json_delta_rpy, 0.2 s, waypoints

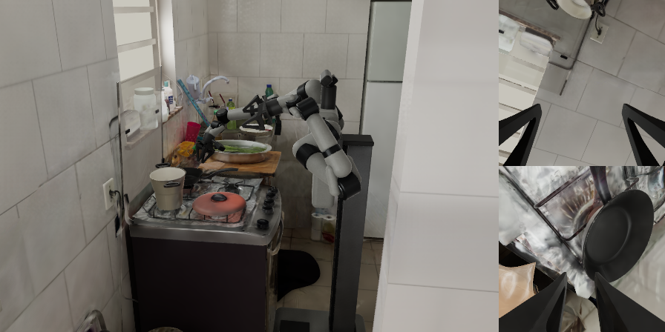R 575 -225 110, 28 42 -86, 47 72 51, 31. L 285 256 452, 93 -5 -37, -10 92 -38, 89. Camera 71 1790 832, 12 -93 -34, -99 -13 0

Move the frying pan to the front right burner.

{"right": {"position": {"x": 0.1, "y": 2.1, "z": -0.1}, "rotation": {"roll": 0.1, "pitch": 0.0, "yaw": 0.3}, "grip": 0.36}, "left": {"grip": 1.00}}
